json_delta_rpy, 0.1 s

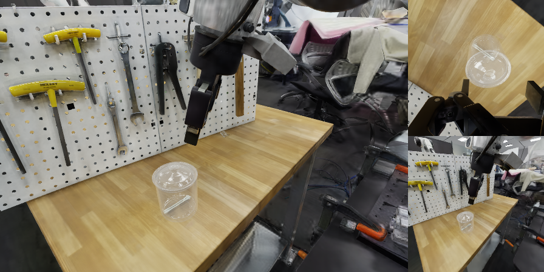R 397 303 207, 21 16 -97, -60 80 0, 71. Camera 116 529 395, 66 -57 -49, -66 -75 -3

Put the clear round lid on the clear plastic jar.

{"done": true}
